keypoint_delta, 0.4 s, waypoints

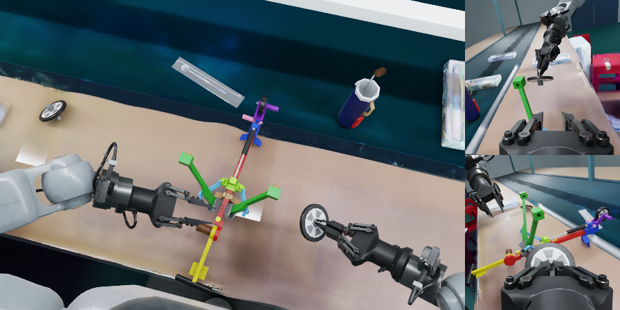R 191 883 114, -77 42 49, 60 20 78, 8. L -50 847 126, 91 39 -15, -22 15 -96, 31. Camera 1060, 0 96 29, 100 0 0

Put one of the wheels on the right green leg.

R384495495486449505474448495 L500500500500500500500500500
